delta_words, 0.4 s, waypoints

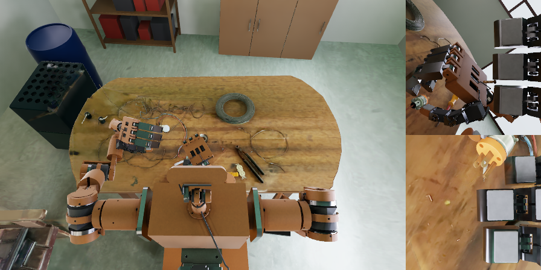R -96 1226 614, 5 100 -3, -41 -1 -91, 15, tips -138 -55 128, -139 -97 120, -87 -100 114, -68 -126 102. L -268 1010 577, 62 77 14, 74 -64 23, 35, tips -134 62 126, -131 103 124, -106 129 121, -81 153 114. Camera 1283, -2 85 53, 100 3 0

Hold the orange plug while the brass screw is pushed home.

R up 4 tipnear 2 cw 1 tipleft 1 close 2t500500500i500500501m500500500r500500500 L left 1 away 1 tipaway 0 close 1t500500500i500500501m500500499r501499500
